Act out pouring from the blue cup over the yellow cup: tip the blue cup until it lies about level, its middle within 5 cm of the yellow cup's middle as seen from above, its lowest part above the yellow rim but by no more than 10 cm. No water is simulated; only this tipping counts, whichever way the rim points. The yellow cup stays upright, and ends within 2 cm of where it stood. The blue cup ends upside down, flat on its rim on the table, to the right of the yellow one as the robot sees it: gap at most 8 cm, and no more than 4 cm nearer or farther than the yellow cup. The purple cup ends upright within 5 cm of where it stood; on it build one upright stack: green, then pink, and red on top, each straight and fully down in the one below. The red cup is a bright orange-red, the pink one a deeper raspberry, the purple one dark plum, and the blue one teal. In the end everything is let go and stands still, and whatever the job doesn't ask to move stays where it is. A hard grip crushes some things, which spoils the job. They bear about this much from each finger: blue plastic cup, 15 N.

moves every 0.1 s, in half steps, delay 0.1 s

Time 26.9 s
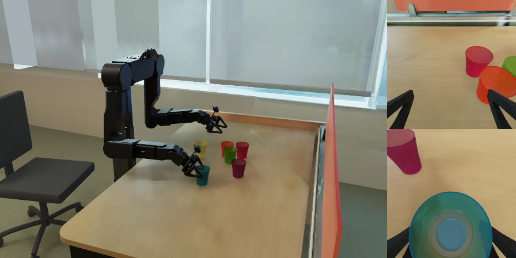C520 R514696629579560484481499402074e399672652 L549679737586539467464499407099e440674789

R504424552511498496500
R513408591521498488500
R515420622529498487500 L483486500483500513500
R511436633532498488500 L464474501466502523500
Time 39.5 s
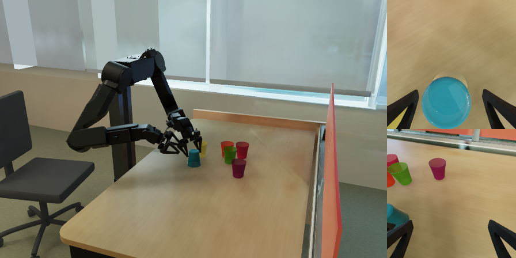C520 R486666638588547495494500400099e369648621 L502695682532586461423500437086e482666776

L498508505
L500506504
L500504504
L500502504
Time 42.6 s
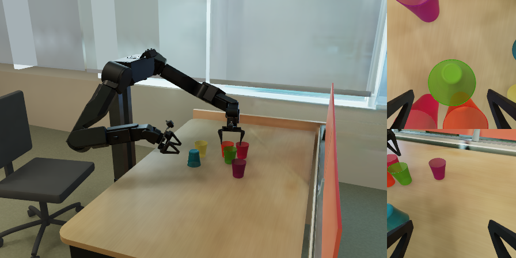C520 R486666638588547495494500400099e369648621 L554685691494594466402501518099e523622772

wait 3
L499514492
L496530484
L493540486
L492544495
L493544505503498503495
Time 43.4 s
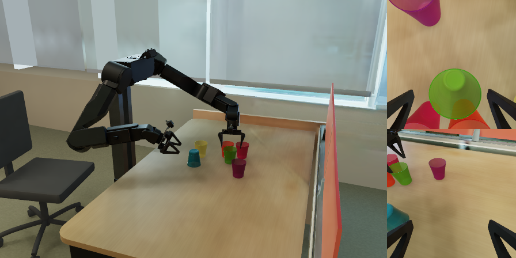C520 R486666638588547495494500400099e369648621 L555689687496594465402503519098e523623769

L491544510504498505495
L486534507502500506490
L486526507501500504490
L488520507501500504490
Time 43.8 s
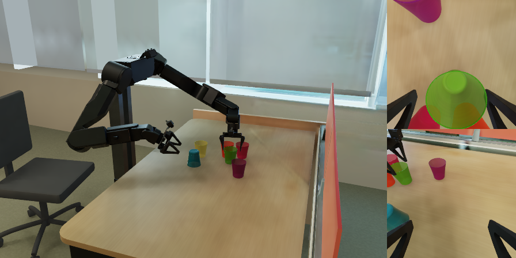C520 R486666638588547495494500400099e369648621 L555692687496594466402502519083e523623767

L486518507501500504490
L486518507501500504490
L485518506500500504492
L488518507500500504494
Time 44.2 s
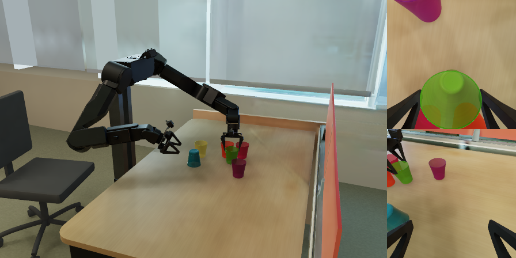C520 R486666638588547495494500400099e369648621 L555692687496594466402502519076e523623767

L488516507501500504495
L488516509501500504495
L488486509501500504505
L490458508
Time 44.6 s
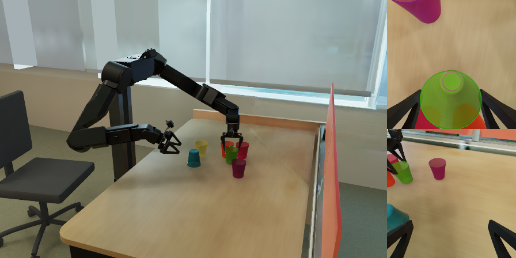C520 R486666638588547495494500400099e369648621 L552692687493594468402499519076e523623769

L500412504
L522368507496498495500
L534350487494488489500
L540342459493478488500
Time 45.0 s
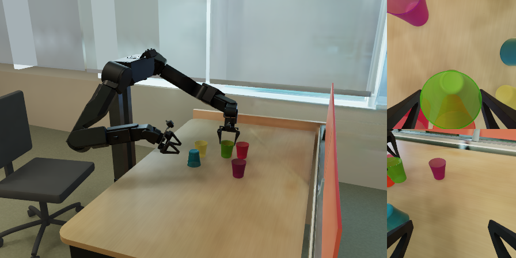C520 R486666638588547495494500400099e369648621 L551677688492595470401496514076e523623770

L531378422492464490500
L530418397493448492500
L508454373494450496500e501482399
L507470369494450496500e496478386
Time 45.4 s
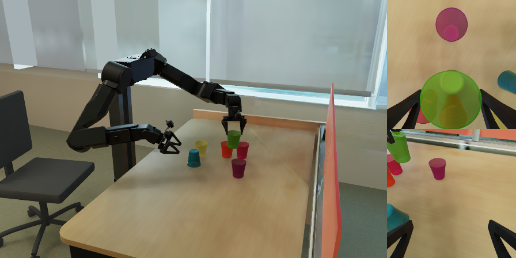C520 R486666638588547495494500400099e369648621 L555664669507594468404498473076e523619758

L527482390500448494500
L531490395499444496500
L527508422500460496500
L520518446499478496500
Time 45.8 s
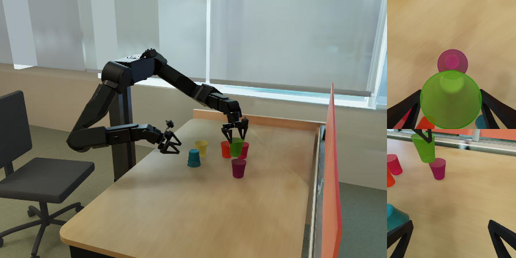C520 R486666638588547495494500400099e369648621 L556667651517594471416498446076e520619741

L529508485501486497500
L526494507503492497500
L523478504
L518474497
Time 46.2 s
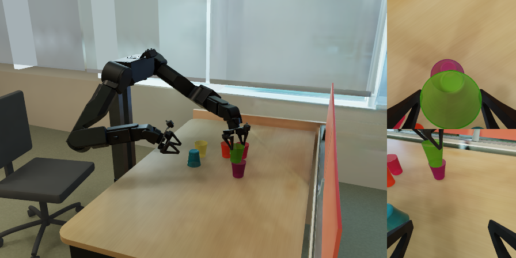C520 R486666638588547495494500400099e369648621 L558671649518595473420498441076e517618733

L516474498
L516474498
L516476498
L513482500
L506492500
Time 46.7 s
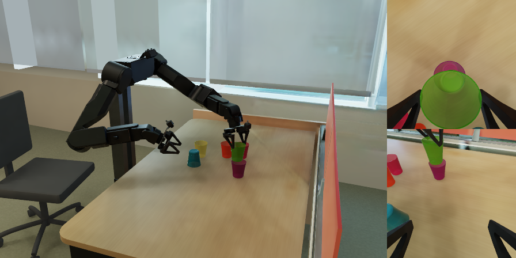C520 R486666638588547495494500400099e369648621 L559668649520594472420500441076e518617733

hold
hold
L502520499
L503544497
L501570504
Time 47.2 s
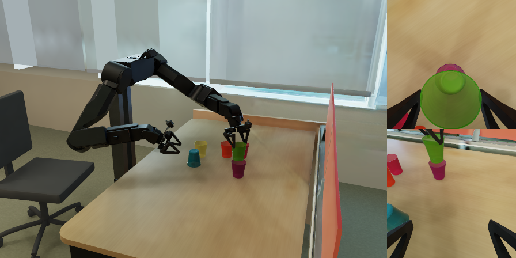C520 R486666638588547495494500400099e369648621 L562670648523593471420501441076e517617732

L492582503504500505500
L481580501505500507500
L481574505505498507500
L484558502504500505500
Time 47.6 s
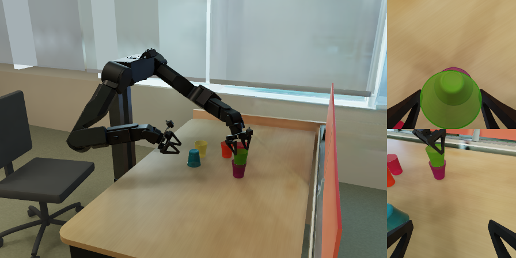C520 R486666638588547495494500400099e369648621 L562680648522593471419501441076e516618730

L484550502504500505500
L483538500504500505523
L483528500502500506523
L483522500501500504515
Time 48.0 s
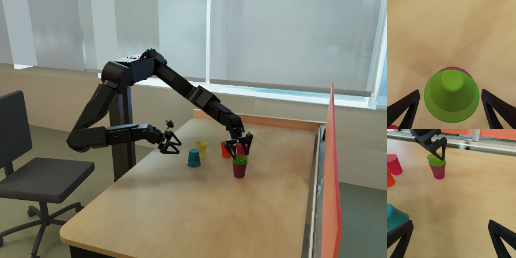C520 R486666638588547495494500400099e369648621 L563684649522593472420501441096e514618728

L483520500
L483520500
L483520500
L487516499
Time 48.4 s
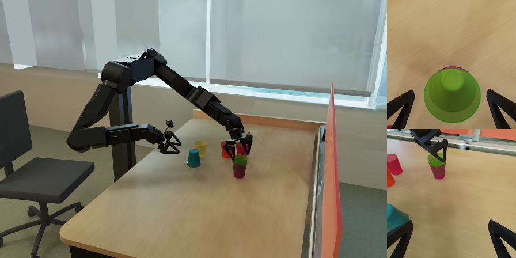C520 R486666638588547495494500400099e369648621 L561686649521594472420500441097e514619728

L492506496
L494500496
L497500497
hold
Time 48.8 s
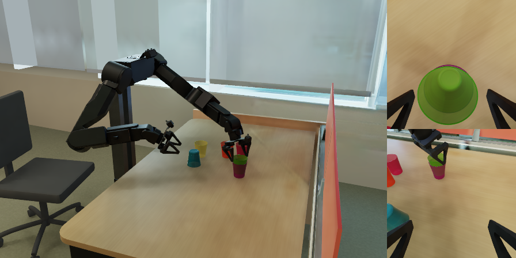C520 R486666638588547495494500400099e369648621 L561686648520594472419500441097e514620728

hold
L498472501494500496500
L498440501486500490500
L508412527477494483500
L528404571477480479500
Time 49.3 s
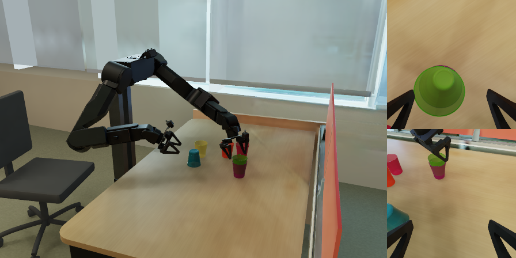C520 R486666638588547495494500400099e369648621 L559677648527590467421501438097e515624736

L531442606481470484500
L525480619488462490500
L519512627492460495500
L523522632494458496500
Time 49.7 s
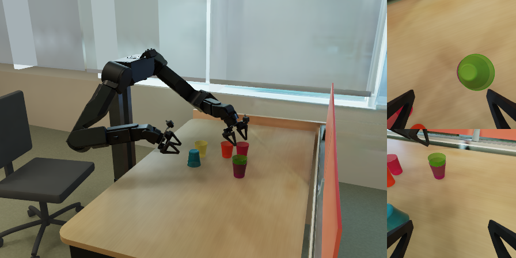C520 R486666638588547495494500400099e369648621 L564672673545584470444500417097e516633757

L532522638496456495500
L533520635498456494500
L533522629499458496500
L530528621497462497500e469536561
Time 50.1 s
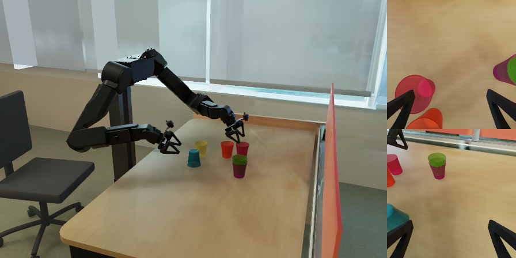C520 R486666638588547495494500400099e369648621 L568677694553583482469500405097e512641768

L527538590499474496500e468536542
L517556562499484503500
L514536538501492502500
L513516529503494501500
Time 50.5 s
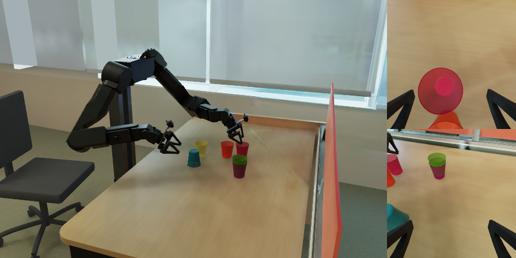C520 R486666638588547495494500400099e369648621 L571685704557582488480499402097e508646773

L511500519
L511498517
L511498517
L511498517
L511498517
L510498515
L508498510
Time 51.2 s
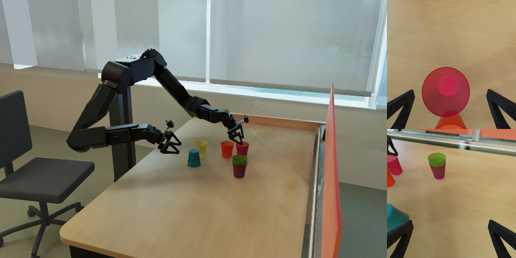C520 R486666638588547495494500400099e369648621 L572685706557582489481500402097e507646774

L503498503
hold
hold
L505514502
L510530505
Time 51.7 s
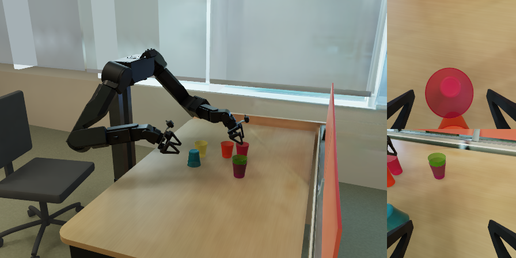C520 R486666638588547495494500400099e369648621 L574686707558581488481500402097e507646775

L505540507
L494546502
L485546495500500504495
L484540491500500504495
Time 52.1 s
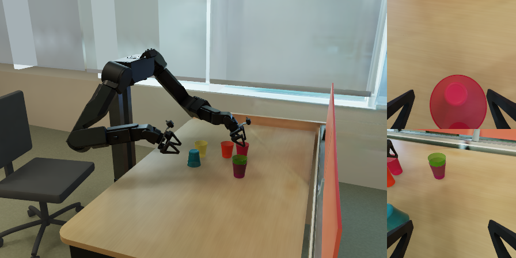C520 R486666638588547495494500400099e369648621 L576692710559581491483501402094e506647775

L482524481498502505490
L482514475498502505490
L485508476497502503490
L485506478499504503490
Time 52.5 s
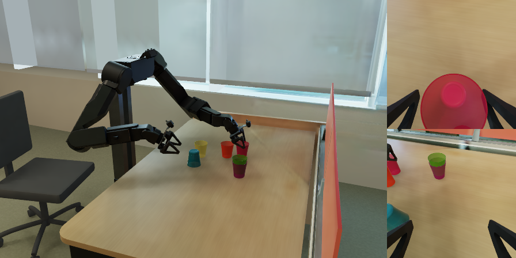C520 R486666638588547495494500400099e369648621 L576693710558581491483501402080e506648775

L485506478499502503490
L486506480498502501494
L486506480498504501495
L490506491499502503495
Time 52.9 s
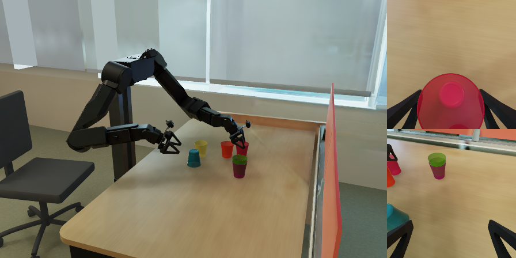C520 R486666638588547495494500400099e369648621 L575693708557581489482500402075e506648774

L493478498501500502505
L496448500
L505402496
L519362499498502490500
